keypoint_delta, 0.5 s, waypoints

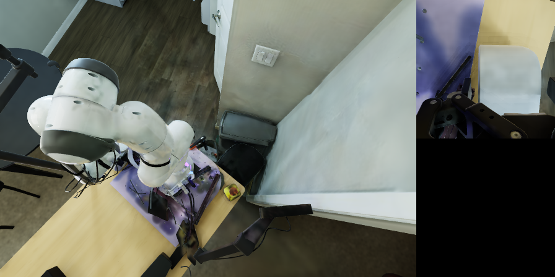R -487 1000 176, -6 99 -11, -88 0 48, 88. Camera 1028, 0 96 28, 100 0 0

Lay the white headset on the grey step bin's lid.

R500501500445501529554501470
